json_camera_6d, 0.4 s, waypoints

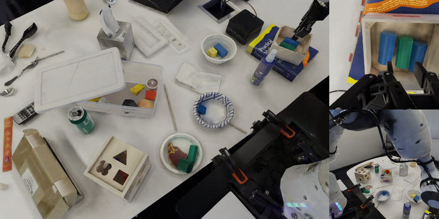R 531 -303 941, -10 39 92, -46 80 -39, 37. Camera 830, 0 -46 -89
{"arm": {"position": [0.531, -0.303, 0.941], "rotation": [0.883, 0.460, -0.094, -0.458, 0.799, -0.389], "gripper": 0.037}}

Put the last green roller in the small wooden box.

{"arm": {"position": [0.376, -0.283, 0.861], "rotation": [0.997, 0.071, 0.008, -0.058, 0.870, -0.490], "gripper": 0.037}}
